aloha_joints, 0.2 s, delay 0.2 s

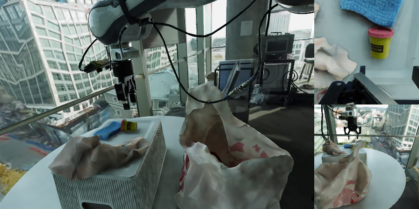R joints 14 43 2 -60 -3 103 151, 733 190 267, 0 -2 -100, 70 -71 1, 70. Camera 168 424 470, 80 -50 -34, -56 -82 -11
[0.240, 0.754, 0.036, -1.046, -0.051, 1.803, 2.639, 0.79]

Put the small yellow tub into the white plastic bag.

[0.247, 0.777, 0.027, -1.013, -0.037, 1.795, 2.633, 0.79]
